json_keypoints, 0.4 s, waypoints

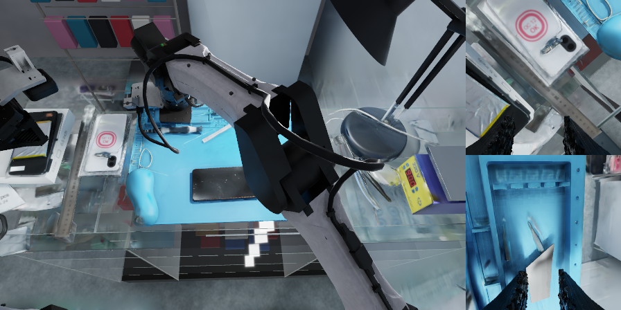R 472 112 20, 31 14 -94, 95 -2 31, 24. L 327 325 156, 19 -19 -96, -70 -71 0, 37. Camera 54 -2 561, 48 -3 -87, -3 -100 2
{"right": {"points": [435.0, 95.5, 132.6, 451.6, 112.2, 12.9, 493.2, 111.4, 26.6]}, "left": {"points": [304.3, 347.6, 271.5, 306.6, 304.5, 155.9, 346.9, 345.5, 155.7]}}

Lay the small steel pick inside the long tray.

{"right": {"points": [434.5, 95.4, 136.0, 450.1, 113.2, 16.4, 490.8, 112.3, 29.3]}, "left": {"points": [304.0, 347.1, 271.3, 311.0, 308.7, 155.7, 341.8, 340.1, 155.5]}}
